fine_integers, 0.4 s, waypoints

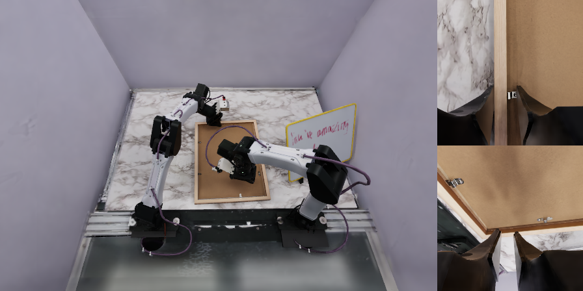R 160 -98 69, -5 -6 -100, 98 -22 -4, 18. L 498 27 29, 3 -78 -63, -100 -5 3, 28. Camera -112 42 853, 49 -1 -87, -1 -100 0
16032,-9790,6908,24347,19525,-1232,1813,49780,2652,2874,17417,-16323,8087,2815

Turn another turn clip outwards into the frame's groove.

16724,-11283,6502,19844,23990,-1752,1750,49718,2722,2880,17580,-16275,8008,0
